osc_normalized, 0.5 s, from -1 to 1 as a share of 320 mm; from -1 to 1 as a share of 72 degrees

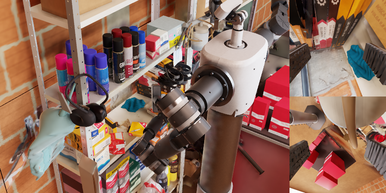R 338 -504 484, -2 0 -100, 65 -76 -1, 80. L 510 -173 125, 61 -68 -40, -25 31 -92, 76. Camera -511 1331 1360, 48 -67 -57, -81 -59 0

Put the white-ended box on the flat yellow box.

[0.000, 0.000, 0.000, 0.000, 0.000, 0.000, -1.00, -0.305, 0.147, -0.061, -0.159, -0.163, 0.100, -0.53]
